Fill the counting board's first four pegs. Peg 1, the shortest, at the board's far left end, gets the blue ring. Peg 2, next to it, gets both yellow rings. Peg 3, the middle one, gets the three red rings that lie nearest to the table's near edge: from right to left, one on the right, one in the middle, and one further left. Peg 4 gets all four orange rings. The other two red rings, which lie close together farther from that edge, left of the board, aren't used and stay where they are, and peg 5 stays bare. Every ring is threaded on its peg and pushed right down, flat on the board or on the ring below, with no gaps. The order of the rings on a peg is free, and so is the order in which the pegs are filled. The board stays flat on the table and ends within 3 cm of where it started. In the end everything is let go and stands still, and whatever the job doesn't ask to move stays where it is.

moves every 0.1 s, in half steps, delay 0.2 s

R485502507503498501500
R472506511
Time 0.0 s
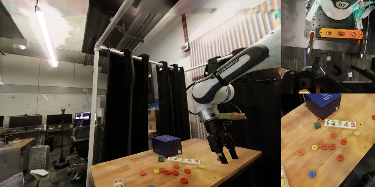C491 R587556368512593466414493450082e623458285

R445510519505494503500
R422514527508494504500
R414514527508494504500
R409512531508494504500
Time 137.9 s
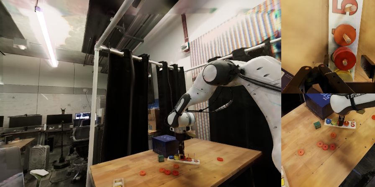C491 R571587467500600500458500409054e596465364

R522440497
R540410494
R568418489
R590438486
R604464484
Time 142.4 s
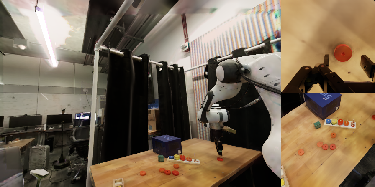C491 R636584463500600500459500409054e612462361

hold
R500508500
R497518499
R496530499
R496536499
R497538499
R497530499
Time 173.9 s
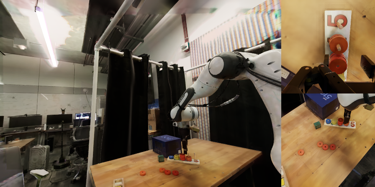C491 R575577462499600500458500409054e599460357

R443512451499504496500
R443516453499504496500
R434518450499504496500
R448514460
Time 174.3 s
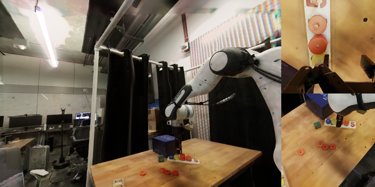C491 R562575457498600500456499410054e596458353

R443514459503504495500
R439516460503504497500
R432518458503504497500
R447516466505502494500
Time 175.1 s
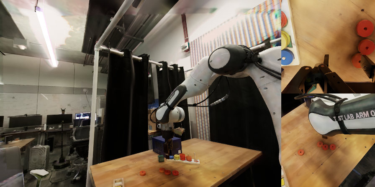C491 R541578445498600498453497412054e592458351

R467522481
R475524487
R478524490503500495500
R481524493503500495500
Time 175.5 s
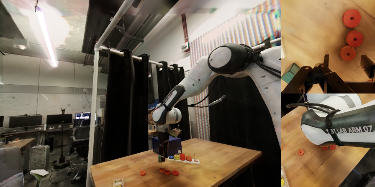C491 R534578441498600498452498412054e590458351

R484522495503500495500
R487518498505500494500
R487520500505500494500
R487522500505500494500
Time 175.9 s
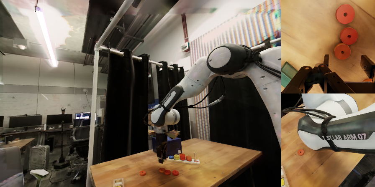C491 R531580439498600498451497413054e589459351

R490524501
R492522502
R497518505
R500514506
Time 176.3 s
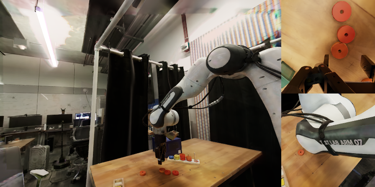C491 R529581438499600498451498413054e588459351

R500512506
R500512506
R500512506
R499510504
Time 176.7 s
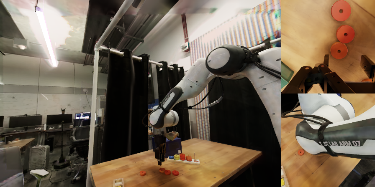C491 R529582438499600498450498413054e588459352

R501508504
R501504504
R503500503
R503498503
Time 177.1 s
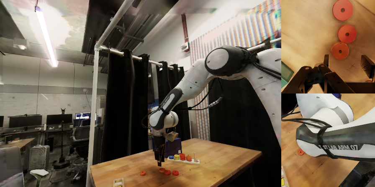C491 R528583438500600500451500413054e587460352

hold
hold
hold
hold
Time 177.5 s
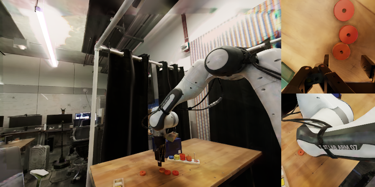C491 R529584439501600500451500413054e587460353

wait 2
R502510499
R502520499
R502532499
R502538499
R502538499
R504532499
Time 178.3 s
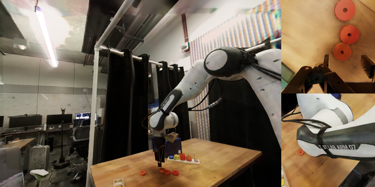C491 R529585439501600500451500413054e587461353

R503526497
R503524497
R503524497
R503518495
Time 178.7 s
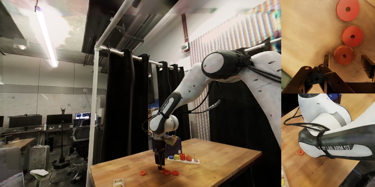C491 R529589440501600500451500413054e586462356

R505518494
R505516494
R505512494
R505510494
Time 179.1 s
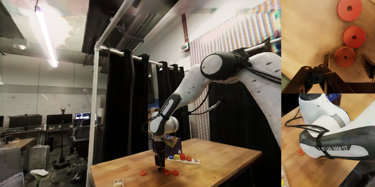C491 R528591440501600500451500413054e585463357

R505508494
R505506494
R505506494
R503502495
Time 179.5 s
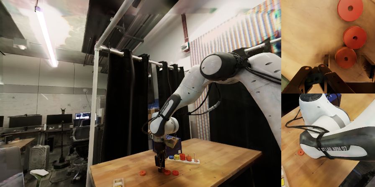C491 R529592440501600500451500413054e585463357

hold
hold
hold
hold
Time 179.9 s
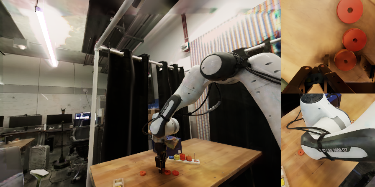C491 R529593439501600500451500413054e585463357

hold
hold
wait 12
R500500500498500501460
R500500500498500501460
